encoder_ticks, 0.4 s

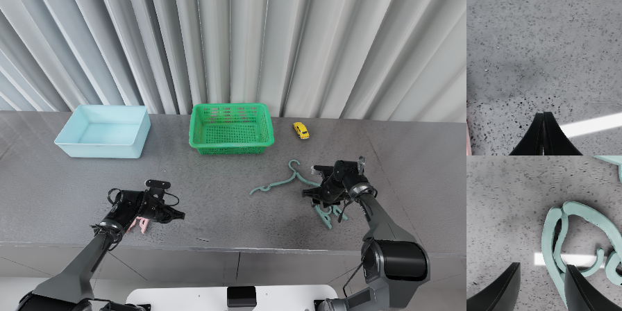R joints -4 98 -73 3 69 -1, 322 -311 47, 4 4 -100, -6 -100 -4, 37. L joints -14 80 -54 -7 54 2, 279 220 64, 25 -14 -96, -19 -98 9, 0. Camera -47 16 788, 63 -3 -78, -2 -100 2
2004,3160,1221,2077,2832,2040,37,1893,2960,1430,1972,2663,2065,0

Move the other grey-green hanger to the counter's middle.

2007,3165,1223,2046,2824,2045,38,1893,2960,1430,1972,2663,2065,0
